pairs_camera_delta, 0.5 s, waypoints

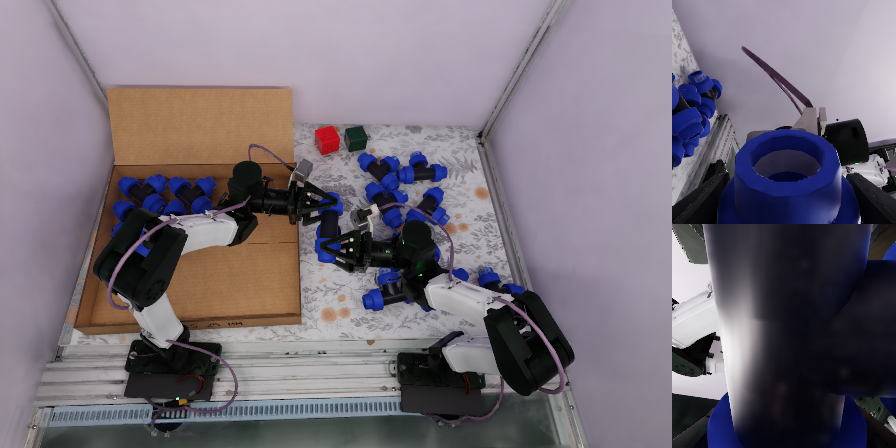R -21 55 843, -100 -7 -2, -5 33 94, 55. L -11 -37 877, 100 9 3, 6 -33 -94, 55. Camera 989, 7 -49 -87

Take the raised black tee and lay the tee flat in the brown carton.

R: position x=+0 y=+0 z=+0 rotation rx=+0.2 ry=-0.1 rz=+0.1 grip=+38 | L: position x=-1 y=+1 z=-1 rotation rx=-0.5 ry=+0.0 rz=+0.0 grip=-15
